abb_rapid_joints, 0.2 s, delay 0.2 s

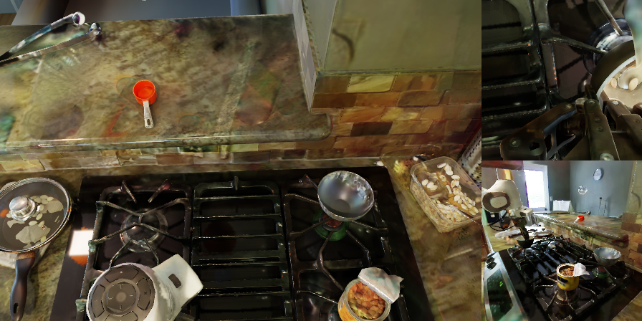R joints 0 -28 25 -163 21 151 13, 377 148 115, 22 8 -97, 10 99 11, 5. Camera 150 -3 873, 61 -1 -79, -3 -100 -1
MoveAbsJ [0.3,-28.1,24.9,-163.3,20.7,151.0,13.1], vmax, fine, tool0;
g_MoveTo 5.4;

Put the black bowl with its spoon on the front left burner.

MoveAbsJ [0.9,-27.2,24.9,-163.4,21.3,153.7,12.5], vmax, fine, tool0;
g_MoveTo 0.4;
